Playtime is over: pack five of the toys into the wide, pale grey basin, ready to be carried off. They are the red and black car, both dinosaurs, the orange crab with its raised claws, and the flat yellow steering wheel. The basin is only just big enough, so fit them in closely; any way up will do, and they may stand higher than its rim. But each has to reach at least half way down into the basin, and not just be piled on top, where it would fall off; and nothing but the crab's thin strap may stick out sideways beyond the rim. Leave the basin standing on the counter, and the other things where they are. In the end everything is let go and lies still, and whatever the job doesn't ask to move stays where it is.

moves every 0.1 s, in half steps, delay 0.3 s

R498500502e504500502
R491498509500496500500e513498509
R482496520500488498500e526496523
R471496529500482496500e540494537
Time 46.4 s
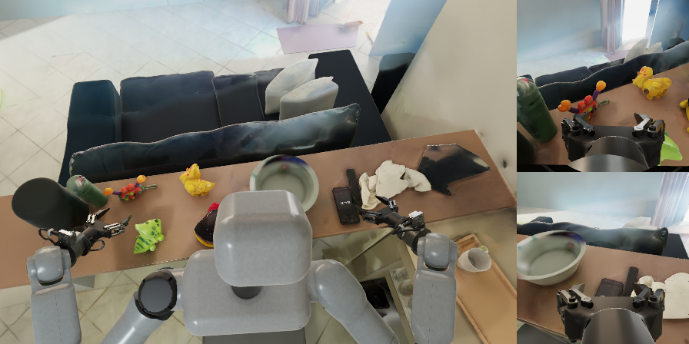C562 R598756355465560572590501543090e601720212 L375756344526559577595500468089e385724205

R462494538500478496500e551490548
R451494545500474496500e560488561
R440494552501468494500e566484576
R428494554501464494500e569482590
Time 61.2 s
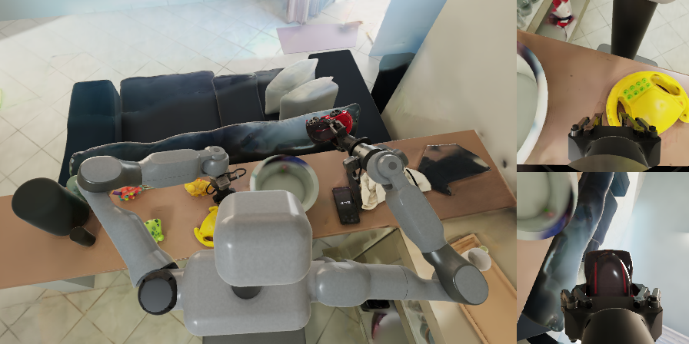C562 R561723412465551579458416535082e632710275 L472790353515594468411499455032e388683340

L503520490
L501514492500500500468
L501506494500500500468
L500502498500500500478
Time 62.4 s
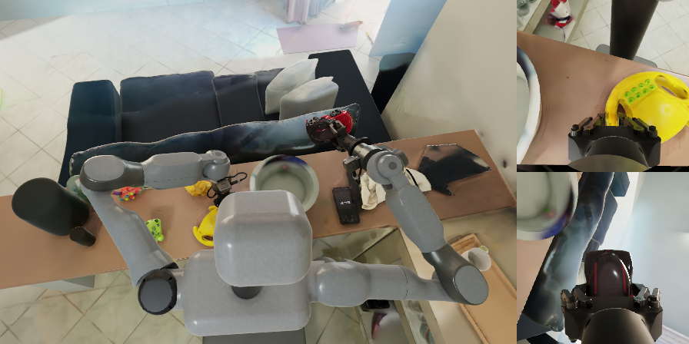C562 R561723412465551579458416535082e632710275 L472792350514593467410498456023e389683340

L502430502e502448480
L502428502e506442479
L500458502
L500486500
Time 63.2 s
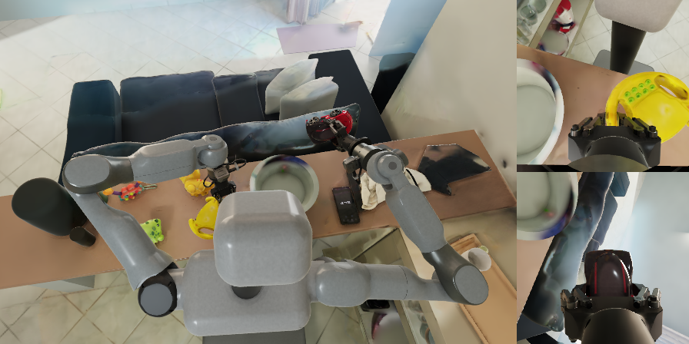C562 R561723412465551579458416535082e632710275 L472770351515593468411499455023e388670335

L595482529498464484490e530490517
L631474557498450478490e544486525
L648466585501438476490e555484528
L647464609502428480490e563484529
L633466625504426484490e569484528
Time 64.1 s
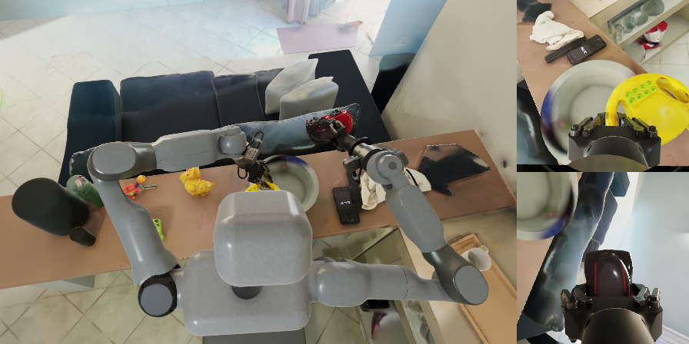C562 R561723412465551579458416535082e632710275 L515762375551586491462513409022e405665343

L519492566505464507490e543494511
L508494539504480504490e526496505
L504494519502492500490e508498501
L503494508
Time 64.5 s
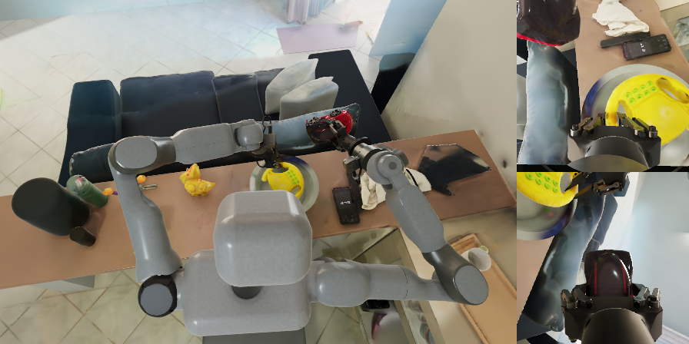C562 R561723412465551579458416535082e632710275 L524760395547587515501516401022e417663346

L501496506
L502496504
L502496504
L500496504
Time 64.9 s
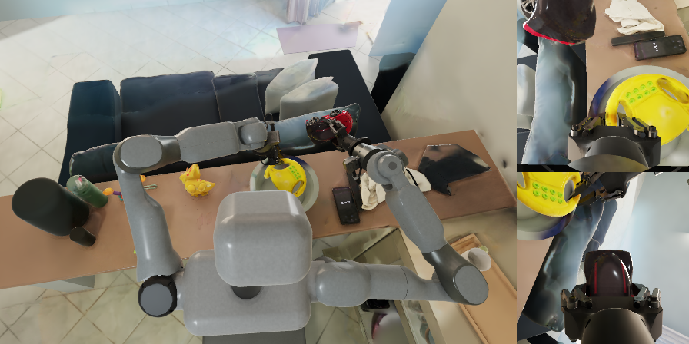C562 R561723412465551579458416535082e632710275 L525760398545588518507517402022e419663347

L500496504
L502498504
L500498502
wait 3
L500540502500498498490e501518510
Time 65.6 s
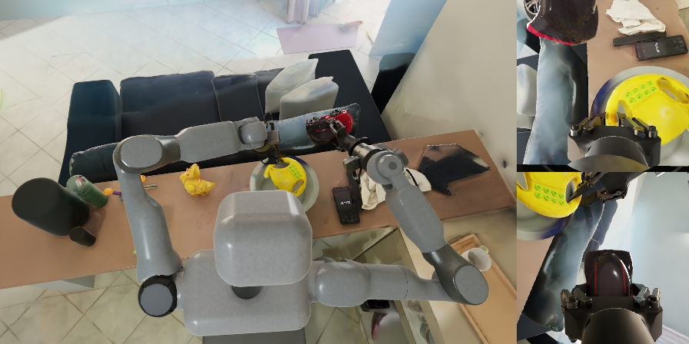C562 R561723412465551579458416535082e632710275 L525760399545587519507518402022e420664347

L500614502503494494490e505554527
L495646491500494496490e506568533
L492594477e506542519
L501524488
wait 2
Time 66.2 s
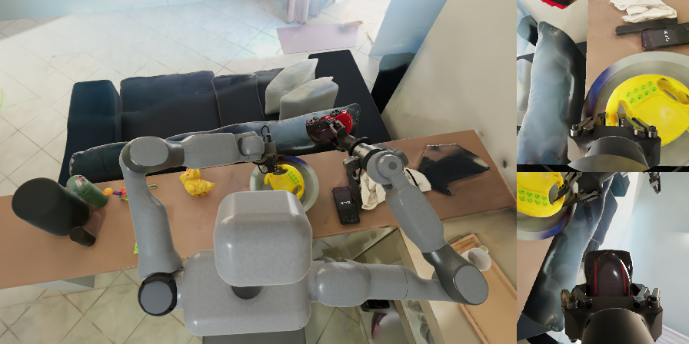C562 R561723412465551579458416535082e632710275 L525778400547586522511519402022e420671351

hold
L502502498
L502506498
L502510498
L502514498
L500514500e512496501
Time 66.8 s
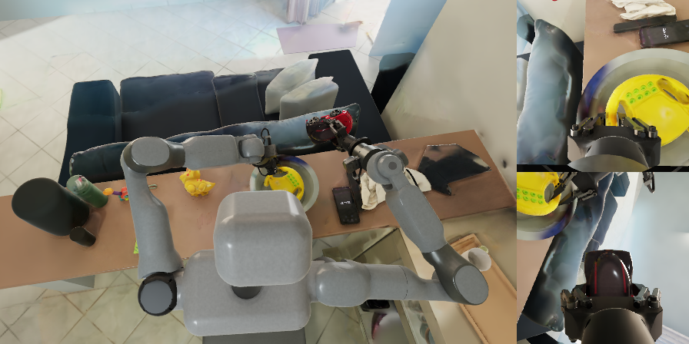C562 R561723412465551579458416535082e632710275 L525779399547586522511519402022e420672351

L498514502e512494501
L498510504
L497510506
L500508504
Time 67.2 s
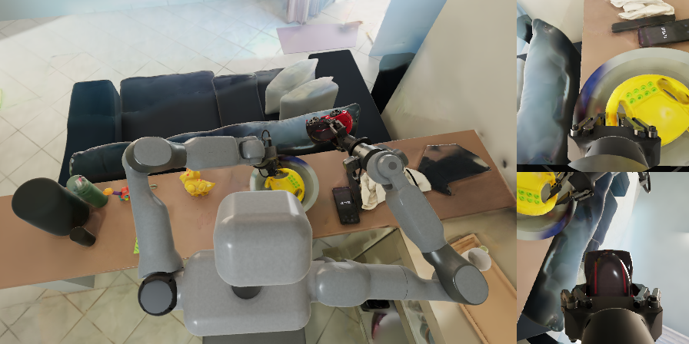C562 R561723412465551579458416535082e632710275 L526781398547585521511518402022e421673351

L498510502
L498510502
L498514502
L498514502
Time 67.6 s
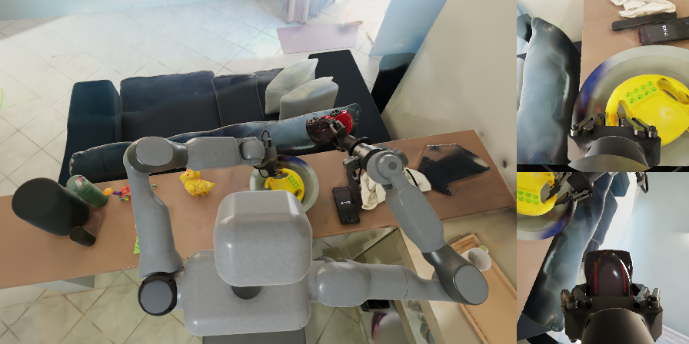C562 R561723412465551579458416535082e632710275 L526782399547585522511519402022e422673352

L498514504
L498512504
L498512504
L498512502
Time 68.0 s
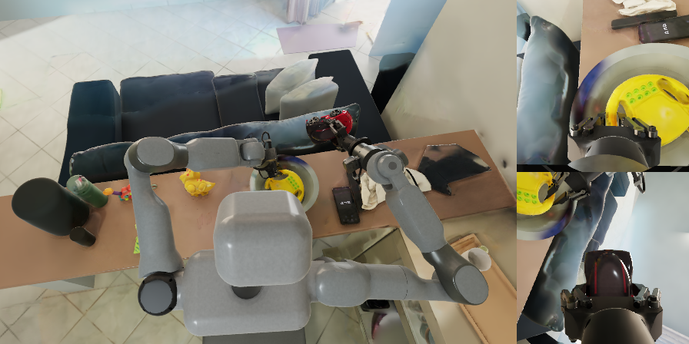C562 R561723412465551579458416535082e632710275 L526784398547585522511519402022e422673352

L498510504
L498510504
L500512504
L498512502
